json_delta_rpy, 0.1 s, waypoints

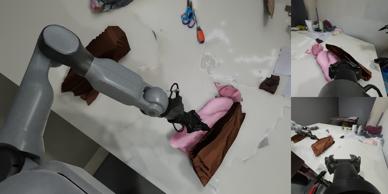R 297 -578 266, 70 39 -60, 48 -87 0, 89. L 470 -156 124, 30 -80 -53, -86 -47 22, 0. Camera 148 -59 985, 32 21 -92, 56 -83 0

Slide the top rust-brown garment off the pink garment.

{"left": {"position": {"x": -3.5, "y": -28.4, "z": -1.2}, "rotation": {"roll": 0.1, "pitch": 0.1, "yaw": 0.0}}}
